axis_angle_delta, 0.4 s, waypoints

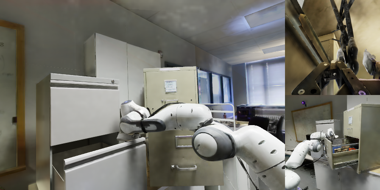R 805 -14 213, 21 -33 -92, 85 53 0, 32. Camera 46 514 542, 79 -62 4, -61 -79 -4

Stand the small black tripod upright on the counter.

position: -0.1 0.0 0.0; rotation: -0.59 -0.24 -0.77 0.3; gripper: 4.7
